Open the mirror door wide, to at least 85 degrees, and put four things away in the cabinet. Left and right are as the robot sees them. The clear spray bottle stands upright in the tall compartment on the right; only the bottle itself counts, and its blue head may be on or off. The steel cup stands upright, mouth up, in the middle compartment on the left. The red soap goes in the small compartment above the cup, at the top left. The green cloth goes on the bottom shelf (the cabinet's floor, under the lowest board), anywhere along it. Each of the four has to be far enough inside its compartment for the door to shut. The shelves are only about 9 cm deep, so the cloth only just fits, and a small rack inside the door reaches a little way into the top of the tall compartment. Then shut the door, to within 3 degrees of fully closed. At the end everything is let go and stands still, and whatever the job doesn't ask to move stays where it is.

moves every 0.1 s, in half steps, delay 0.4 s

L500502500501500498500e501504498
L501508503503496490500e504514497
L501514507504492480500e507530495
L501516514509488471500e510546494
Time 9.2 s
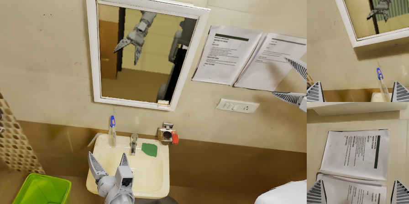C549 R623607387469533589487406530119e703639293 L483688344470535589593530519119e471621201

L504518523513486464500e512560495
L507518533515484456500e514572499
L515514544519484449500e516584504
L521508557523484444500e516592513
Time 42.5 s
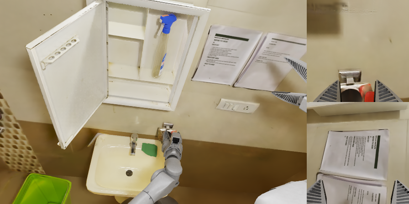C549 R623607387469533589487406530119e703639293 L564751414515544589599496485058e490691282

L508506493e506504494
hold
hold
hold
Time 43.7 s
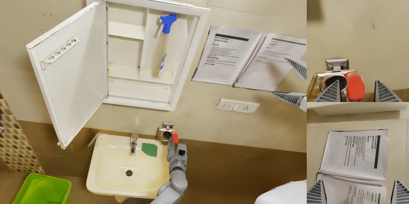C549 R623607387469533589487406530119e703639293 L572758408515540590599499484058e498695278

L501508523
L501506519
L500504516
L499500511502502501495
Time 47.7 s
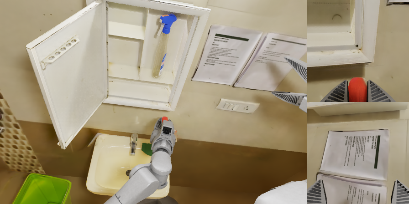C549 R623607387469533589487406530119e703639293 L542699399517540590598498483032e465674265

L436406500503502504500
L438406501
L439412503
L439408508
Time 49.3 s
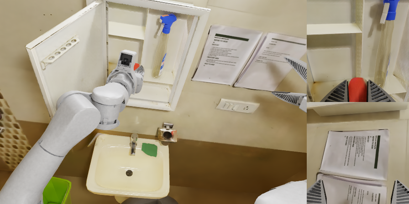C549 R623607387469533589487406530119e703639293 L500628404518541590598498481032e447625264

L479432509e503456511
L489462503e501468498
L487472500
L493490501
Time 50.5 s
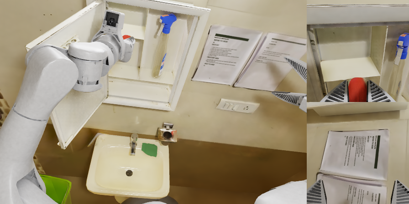C549 R623607387469533589487406530119e703639293 L490605409517539590598499481032e447612272

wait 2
L502500517
L502502533
L510504540
L513504539e505480528
L512502541e505476523
L504488539
L508494541
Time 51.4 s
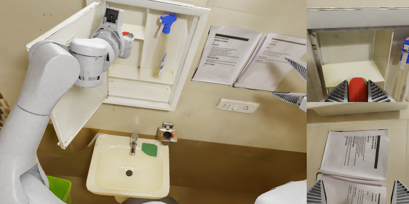C549 R623607387469533589487406530119e703639293 L489604414516539591598499483032e447612275

L514500542
L514504537e507480524
L512508532e507478517
L501496523
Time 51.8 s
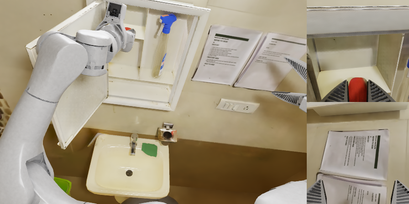C549 R623607387469533589487406530119e703639293 L490604422516539591598500483032e448609281

L504504518
L508514511
L506516506
L506514501e499490493
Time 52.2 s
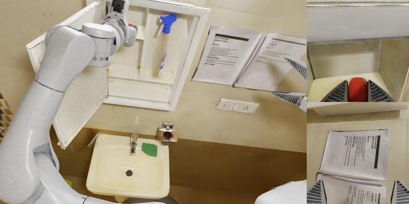C549 R623607387469533589487406530119e703639293 L491605430517539591598500482032e450607285

L504510500e499488493
L502494496500502500518
L505500498500502500518
L503506499497500501511
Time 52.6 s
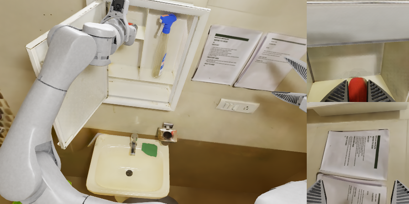C549 R623607387469533589487406530119e703639293 L491607432517539591598500482032e450607286

L503508499
L505504498
L503504499
L503504499
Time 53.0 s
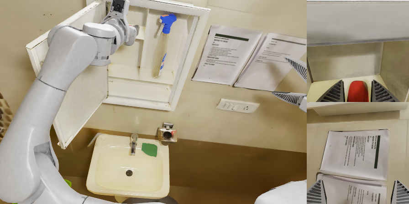C549 R623607387469533589487406530119e703639293 L491606432517539591598500482047e450606286

L500490479500500500509
L500476459500500500509
L491458436502500501517
L487450423502500501513
L484448421501498503518
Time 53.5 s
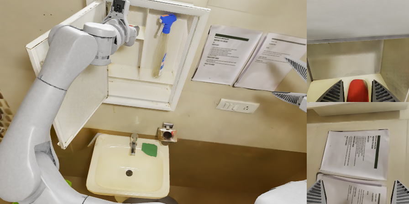C549 R623607387469533589487406530119e703639293 L492607431517540590598499481050e450605285

L483448422501498503514
L486454438502498501513e502476446
L486466454502498501508e503480456
L491476475
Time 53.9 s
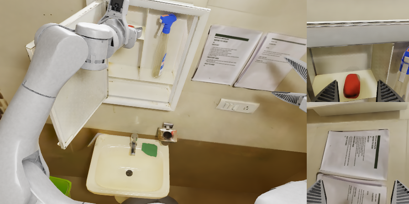C549 R623607387469533589487406530119e703639293 L492600418519540590598499480069e449603277

L496490491
hold
hold
hold
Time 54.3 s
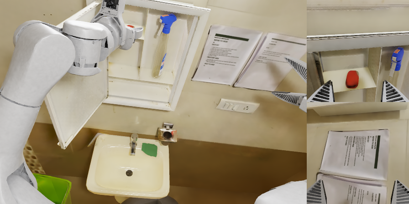C549 R623607387469533589487406530119e703639293 L490592407518540590598499481084e449599268

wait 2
L501510503e500502500
L510540507495504497500e497510501
L517580514489508494500e495522504
L527620517486512492500e494532503
L540654510481516492500e495540502
L549682497476520489500e494546499
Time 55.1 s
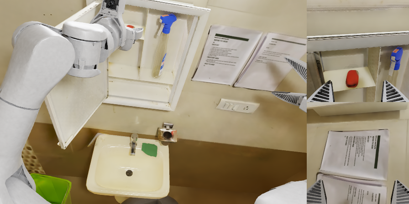C549 R623607387469533589487406530119e703639293 L491594406519540590598499480085e449599267

L560698478474524488500e495550497
L569708458473526487500e496550491
L578712433469528486500e497548489
L583700411470530484500e499544486
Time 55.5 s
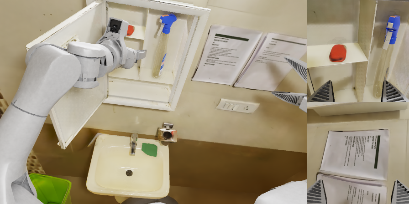C549 R623607387469533589487406530119e703639293 L498619408530549582595492470085e448605267

L585680394472532485500e501540482
L581658380474530486500e501534482
L574630381475526487500e502528483
L562606390479524489500e502522488
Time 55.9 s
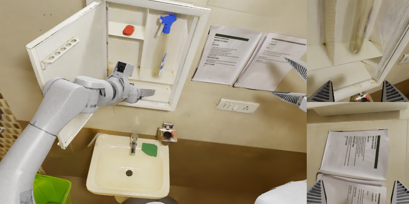C549 R623607387469533589487406530119e703639293 L514659398550559563586476454085e447615266

L547572414484518491500e501516489
L529542447489510494500e501510494
L511516481e500504496
L501504498
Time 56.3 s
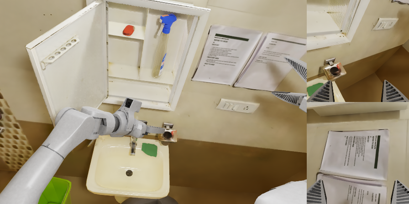C549 R623607387469533589487406530119e703639293 L530688374567562540572460443085e447621263

hold
hold
hold
hold
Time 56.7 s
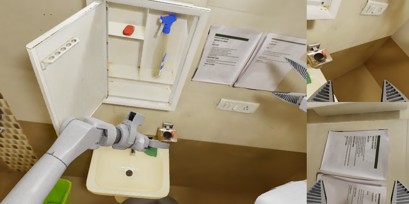C549 R623607387469533589487406530119e703639293 L535696365572562531566453441085e447623262

hold
L498502508503498499500e500502500
L494508531507496499500e499514506
L488520560512494500500e499530518
L486530588516490500500e499550527
L486538606522486498500e503564531
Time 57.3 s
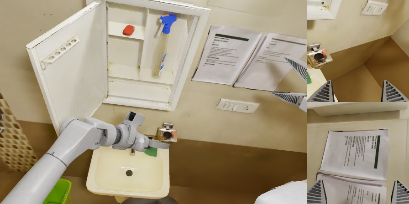C549 R623607387469533589487406530119e703639293 L535696365572562532566454441085e447623262

L486548618526484498500e510578533
L486562622525482500500e517592536
L491572618525482500500e526602537
L497582610525482500500e536608531
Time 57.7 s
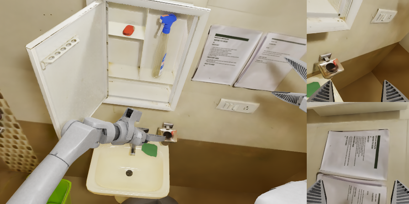C549 R623607387469533589487406530119e703639293 L531700380569559542570461441085e448630266

L506592594525480500500e547612526
L518600576522482501500e557612517
L535604553520486502500e566610513
L552604535519488503500e574604506
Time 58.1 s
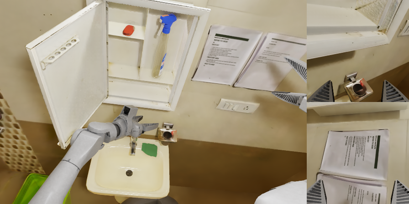C549 R623607387469533589487406530119e703639293 L526713405560550562579475444085e452648272

L568600514517490502500e581596498
L582590497515492501500e583586493
L593580484512496502500e583574490
L598566476511500501500e576562489
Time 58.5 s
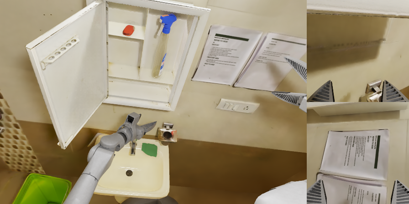C549 R623607387469533589487406530119e703639293 L528733420550541576586488450085e463669276

L594552474509500500500e570548488
L582538474507500499500e559538489
L564524478505502498500e544526490
L540514485e526514494
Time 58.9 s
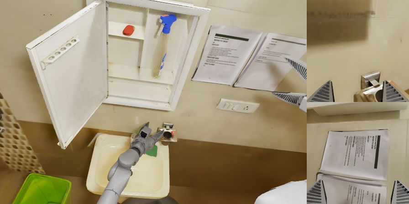C549 R623607387469533589487406530119e703639293 L543750420545534582588497453085e478685274

L517506493e513506498
L504500500
hold
hold
